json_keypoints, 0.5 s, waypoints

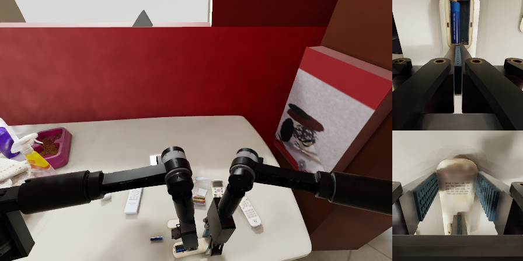R 358 -37 20, -4 19 -98, -99 -17 1, 43. L 346 16 38, 1 -6 -100, 99 17 0, 0. Base. Camera 108 1 730, 77 0 -64, 0 -100 0
{"right": {"points": [362.5, -60.1, 137.9, 388.8, -31.8, 20.0, 326.6, -42.6, 20.4]}, "left": {"points": [345.0, 23.3, 158.0, 355.9, 17.9, 38.2, 336.1, 14.6, 38.3]}, "base": [0.0, 0.0, 0.000]}

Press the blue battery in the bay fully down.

{"right": {"points": [364.7, -64.3, 138.1, 370.2, -40.0, 20.3, 350.5, -43.4, 20.3]}, "left": {"points": [346.8, 25.6, 169.4, 357.6, 20.4, 49.6, 337.9, 17.1, 49.7]}}
